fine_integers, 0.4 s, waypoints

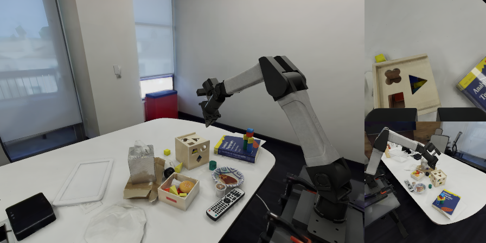R 522 -207 242, 60 -35 -72, -50 -87 0, 0. Camera 42 539 602, 61 -71 -36, -76 -65 -2
52151,-20731,24221,26550,-7147,10689,0

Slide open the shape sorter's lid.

54963,-16553,22095,27603,-4438,11361,0
